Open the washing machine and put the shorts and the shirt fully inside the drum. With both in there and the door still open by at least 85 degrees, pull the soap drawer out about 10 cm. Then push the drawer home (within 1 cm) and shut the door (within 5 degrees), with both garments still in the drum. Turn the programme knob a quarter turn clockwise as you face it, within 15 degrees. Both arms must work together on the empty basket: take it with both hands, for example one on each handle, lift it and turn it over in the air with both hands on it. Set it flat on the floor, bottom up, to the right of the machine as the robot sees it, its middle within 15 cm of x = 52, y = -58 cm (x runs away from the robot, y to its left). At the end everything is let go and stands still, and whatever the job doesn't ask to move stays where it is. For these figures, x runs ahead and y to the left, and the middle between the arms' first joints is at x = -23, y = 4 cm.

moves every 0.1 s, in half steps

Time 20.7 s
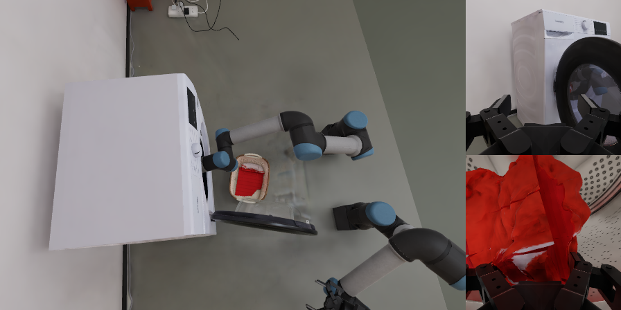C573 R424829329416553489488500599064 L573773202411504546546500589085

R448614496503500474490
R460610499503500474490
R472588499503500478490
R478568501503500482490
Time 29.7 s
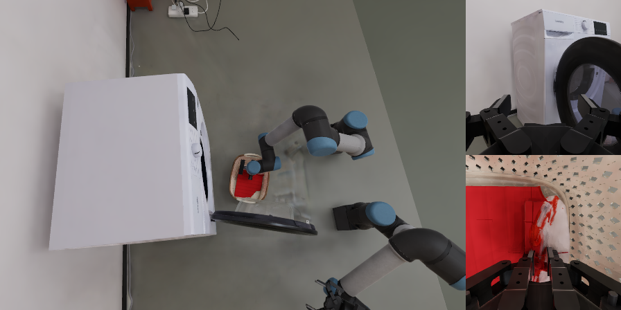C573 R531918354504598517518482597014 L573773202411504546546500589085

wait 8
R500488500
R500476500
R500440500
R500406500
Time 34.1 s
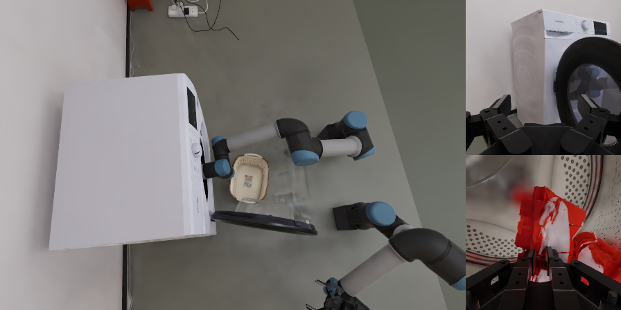C573 R421820320408538489519568571013 L573773202411504546546500589085

R486596499459520470490
R504596500461520469490
R510580502469516475490
R510564502475514479490
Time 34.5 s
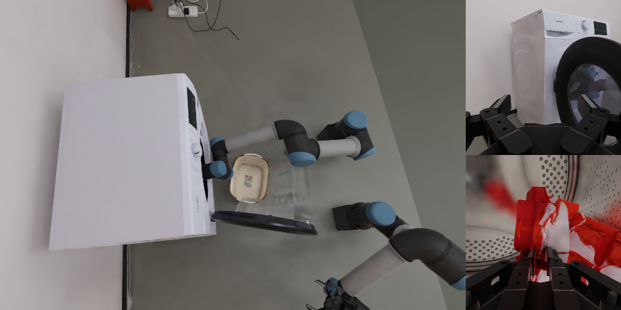C573 R420831320412547490533575558013 L573773202411504546546500589085

R508546500485508485490
R506530500490506492490
R504520500494502496490
R502514500
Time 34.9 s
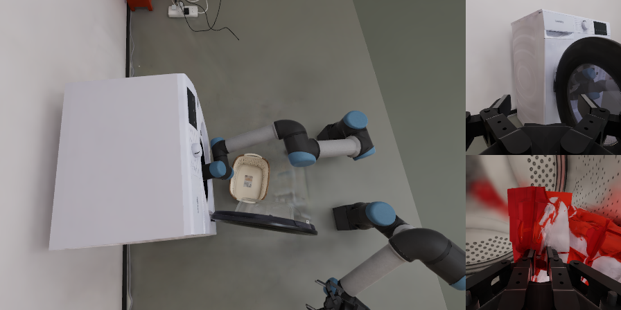C573 R420834320414550489538576553013 L573773202411504546546500589085

R502510500
R502508500
R502506500
R502504500
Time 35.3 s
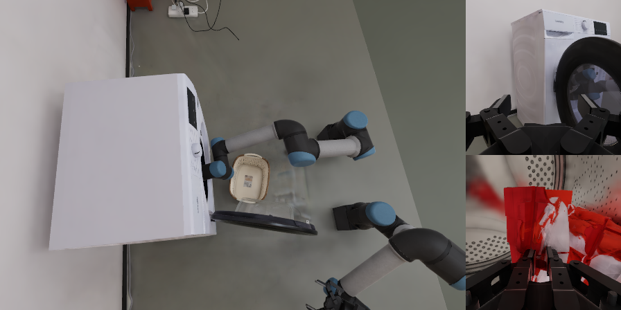C573 R420835320414550489538576552013 L573773202411504546546500589085

hold
hold
hold
hold
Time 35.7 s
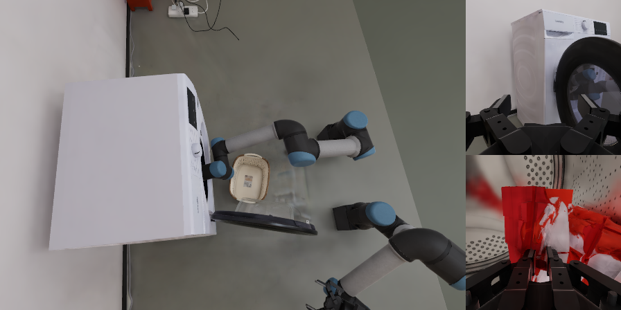C573 R421836320414550489538576552013 L573773202411504546546500589085

R498496500500500500540
R498496500500500500540
R498496500500500500540
R498496500500500500540
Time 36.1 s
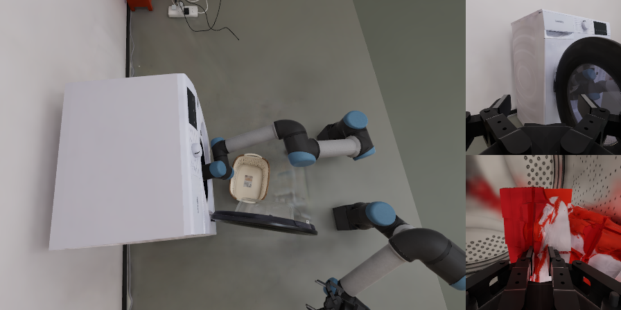C573 R421836320414550489538576552017 L573773202411504546546500589085

R500498500500500500540
R500498500500500500540
R500500500500500500537
R500500500500500500532
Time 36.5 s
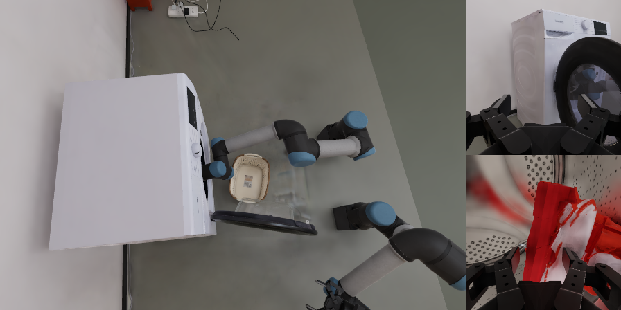C573 R421835320414550489538576552060 L573773202411504546546500589085

R500500500500500500530
R500500500500500500520
R500500500500500500506
hold
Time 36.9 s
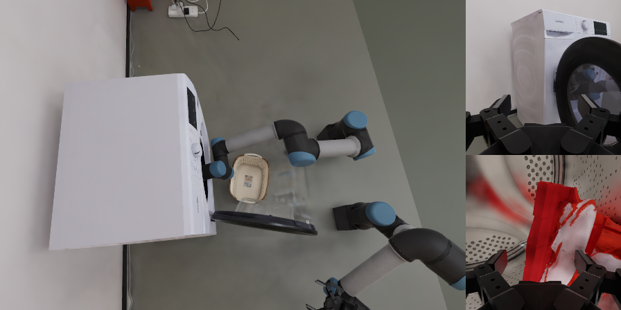C573 R421835320414550489538576552085 L573773202411504546546500589085

hold
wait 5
R506498500
R512496502
R532490503
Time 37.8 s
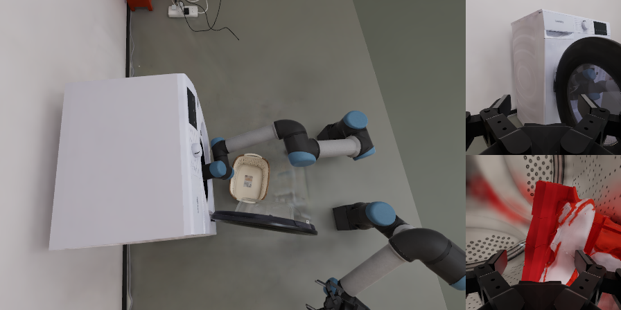C573 R421836320414551489538576552085 L573773202411504546546500589085

R550480506
R570472507
R586466509
R598460510
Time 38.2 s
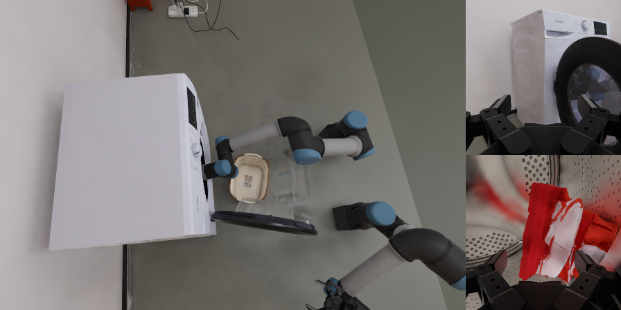C573 R426834321414551489539576552085 L573773202411504546546500589085

R604456508
R602452508
R596448510
R578452507
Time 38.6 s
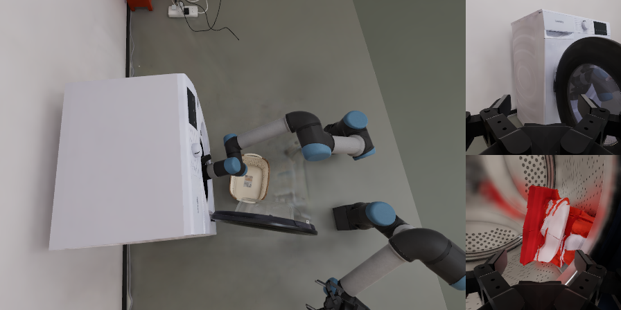C573 R439829323414551489539576552085 L573773202411504546546500589085

R562458504
R542470502
R528478499
R516486497
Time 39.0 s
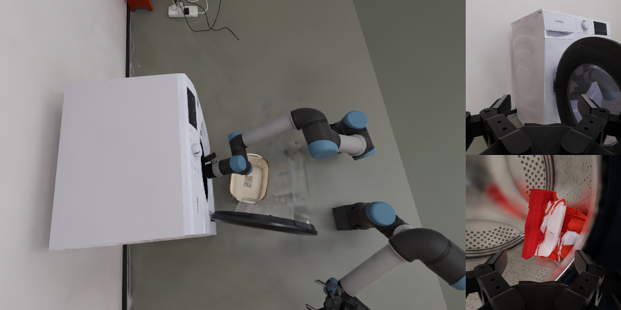C573 R445826324414551489539576552085 L573773202411504546546500589085

R510490494
R508492494
R506492494
R506492494
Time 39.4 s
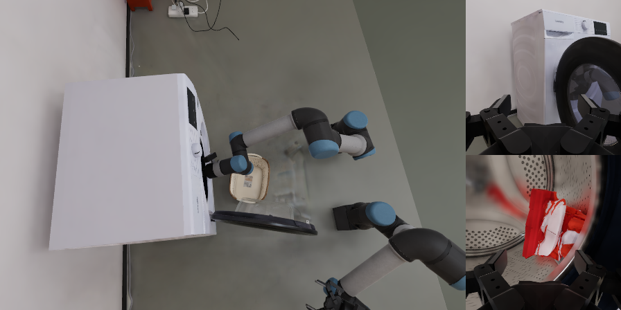C573 R445825324414551489538576552085 L573773202411504546546500589085

R504494496
R502496498
hold
hold
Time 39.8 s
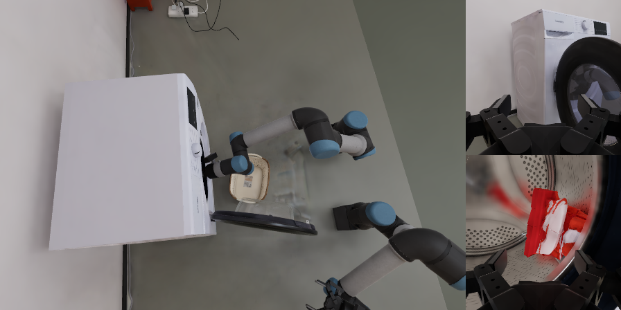C573 R446824324414550489538576552085 L573773202411504546546500589085

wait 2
R506494504502500500500
R514488507504498500500
R539466515510496498500
R561446522514492499500
R597424536520490501500
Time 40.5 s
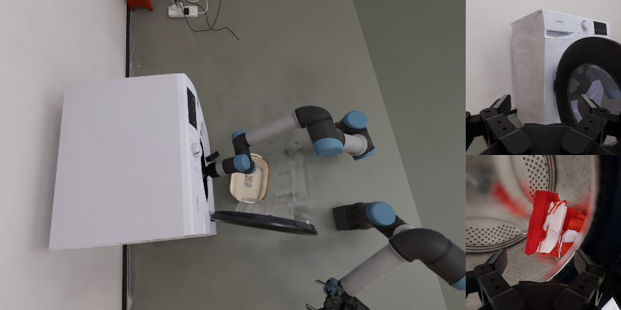C573 R450821325415551489537575555085 L573773202411504546546500589085

R624408547524486501500
R650400560526486503500
R668396566528484505500
R660378568524484511500
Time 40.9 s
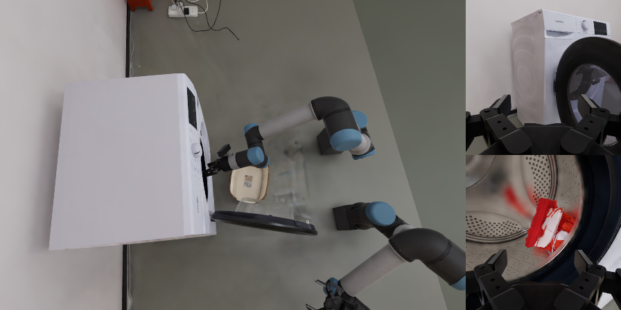C573 R466809330415551489533569564085 L573773202411504546546500589085

R646364567517482517500
R610334560509482522500
R578310551501482528500
R547288538491482532500
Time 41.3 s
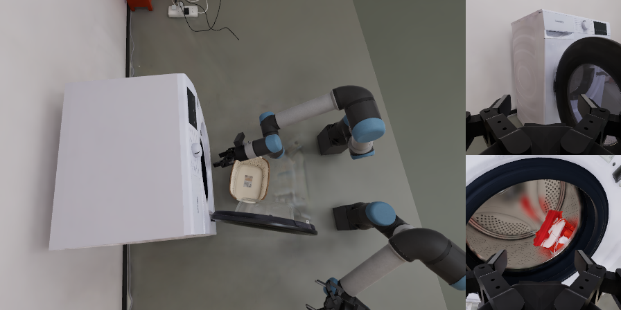C573 R481790337411544485522568570085 L573773202411504546546500589085

R527274529483482535500
R514270511473482535500
R504266496467484535500
R501274466459484532500
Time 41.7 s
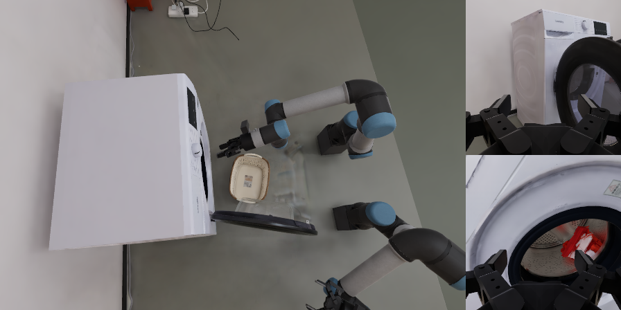C573 R483763338408529475507577564085 L573773202411504546546500589085

R502282444451484530500
R505302408445482526500
R508320382439480522500
R512356346437478518500
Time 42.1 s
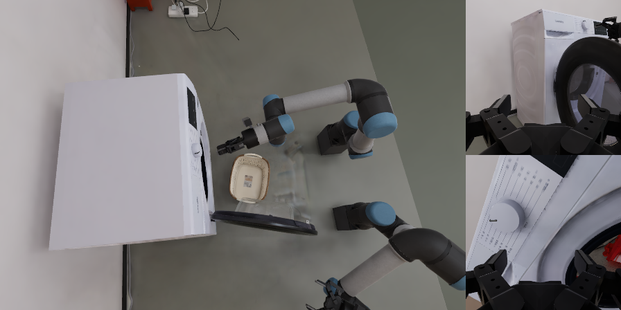C573 R484739329407512464493589545085 L573773202411504546546500589085

R515386320436476512500
R514424296436476508500
R514452282438476504500
R512482288444476502500
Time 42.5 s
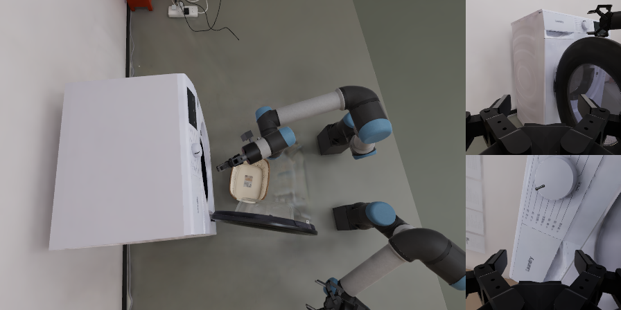C573 R486727306411497454486597519085 L573773202411504546546500589085

R510502296450478500500
R506512336462482499500
R503516370472488499500
R501516416482492499500
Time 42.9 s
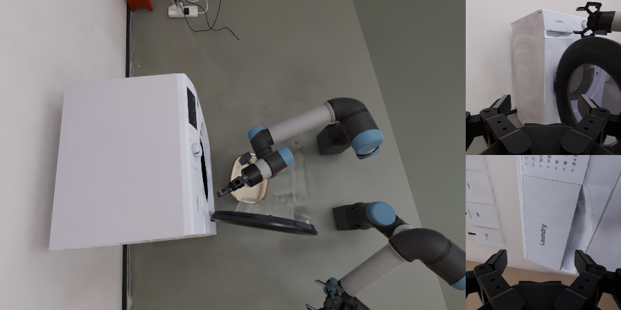C573 R487727287415488449485599502085 L573773202411504546546500589085

R498512448490496500500
R497510472494498500500
R497508486
R496508492
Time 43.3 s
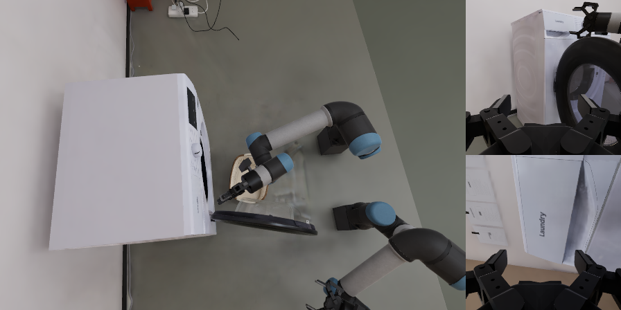C573 R487727281416486448485599497085 L573773202411504546546500589085

R496508496
R496506498
R496504498
hold
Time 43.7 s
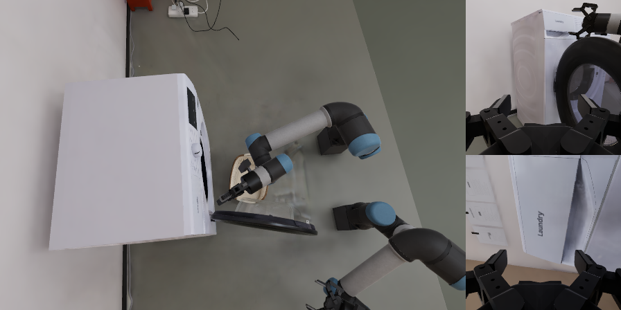C573 R487728280416486448485599497085 L573773202411504546546500589085

hold
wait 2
R496500500
R490500500
R472500499
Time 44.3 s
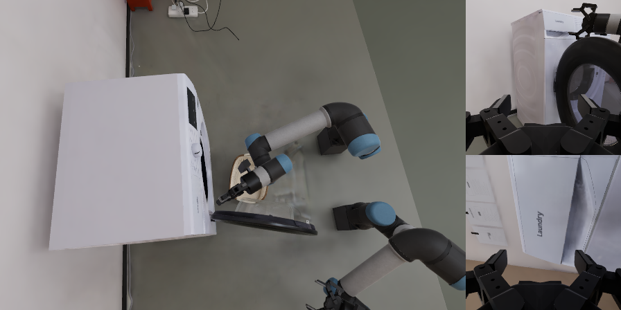C573 R486728280416486448485599497085 L573773202411504546546500589085

R456502496
R440502496
R428502495
R428498497
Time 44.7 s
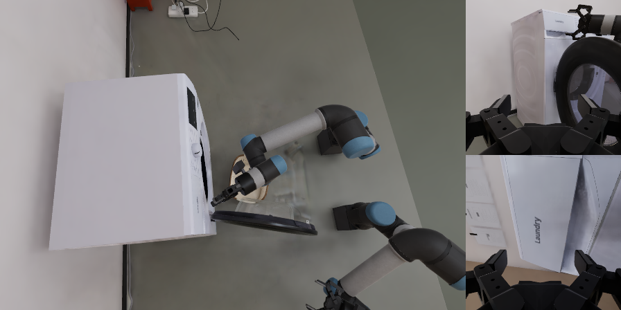C573 R480728279416486448485599497085 L573773202411504546546500589085

R430496497
R444494500
R456494502
R470490503
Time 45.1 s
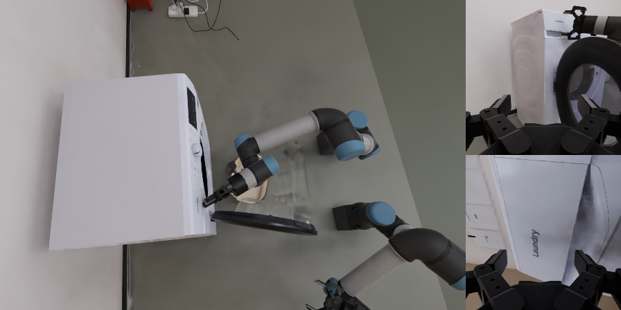C573 R474728278416486448485599497085 L573773202411504546546500589085

R482486503
R490480506
R494474506
R498474506
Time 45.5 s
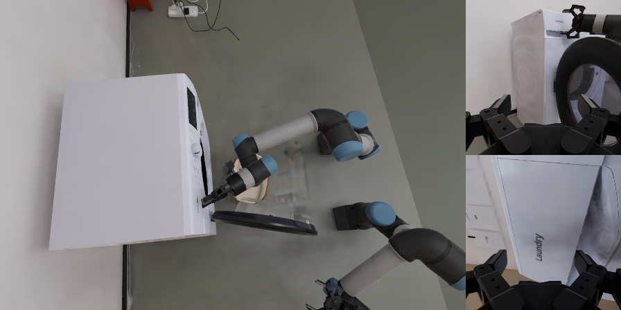C573 R472726278416487448486599497085 L573773202411504546546500589085

R502476506
R514474509
R526472511
R544470514
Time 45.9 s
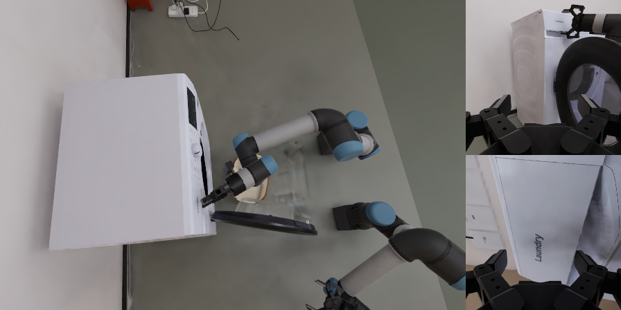C573 R472726278416488448487599498085 L573773202411504546546500589085

R559470516
R573472517
R581472517
R585470519
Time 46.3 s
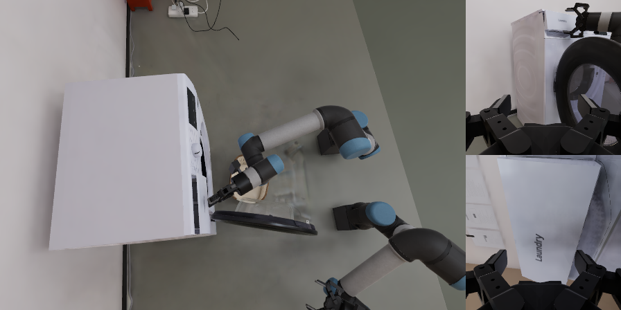C573 R479726279416488447488599498085 L573773202411504546546500589085

R587470519
R589470519
R589470519
R585470519
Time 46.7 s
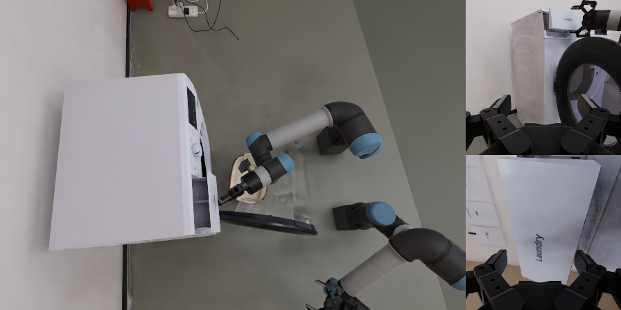C573 R488726280416489447488599498085 L573773202411504546546500589085

R581468519
R567468519
R555468516
R539468515
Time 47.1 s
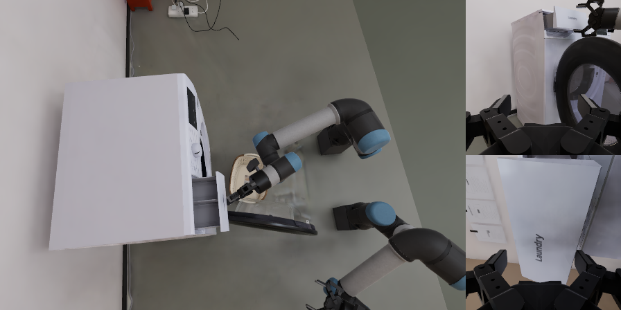C573 R495726280416489447488599498085 L573773202411504546546500589085

R530468513
R522468513
R518468513
R514468513
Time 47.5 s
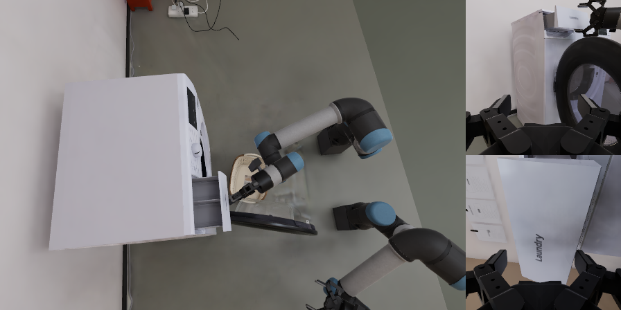C573 R497726281416489447488599498085 L573773202411504546546500589085

R514468513
R514468513
R514468513
R512472512
R512478512
R512492512500500504500
R512504512
R515522515508500488500
R515538517517500475500
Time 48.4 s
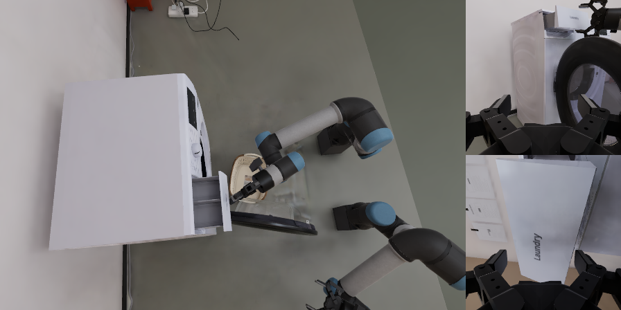C573 R498728281416490447489599499085 L573773202411504546546500589085

R517548519528500455500
R519554521538500441500
R499548518536500441500
R481540515534500447500
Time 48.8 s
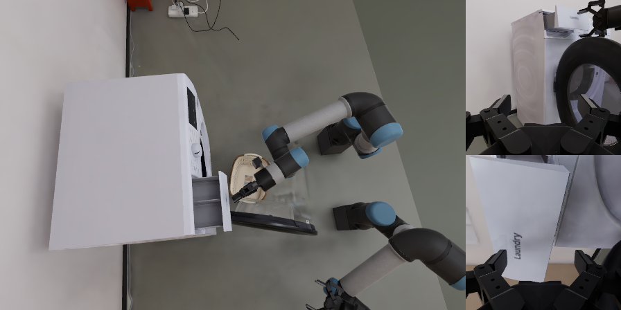C573 R499734282416515447510599512085 L573773202411504546546500589085

R448526508523500463500
R422512503515500479500
R400504496508502488500
R386502494504502494500
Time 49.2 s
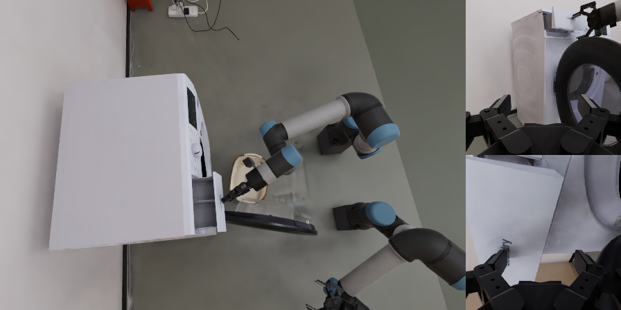C573 R491736282419529449522596520085 L573773202411504546546500589085

R388502494
R396502494
R414504497
R430504497
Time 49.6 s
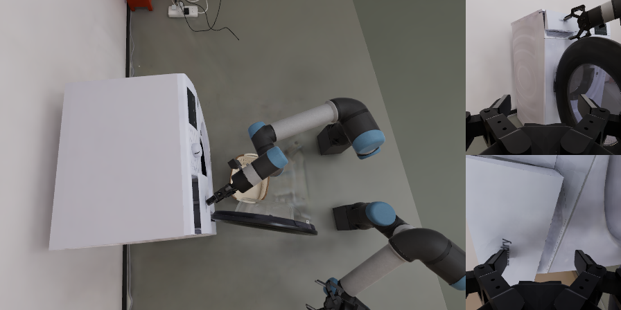C573 R479736281419530449523595520085 L573773202411504546546500589085

R448504500
R462504501
R474504503
R484504503
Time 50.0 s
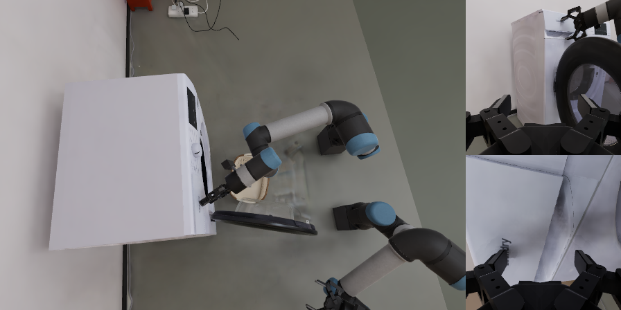C573 R474736280419530449523595520085 L573773202411504546546500589085

R490504504
R494502506
R496502506
R496502506
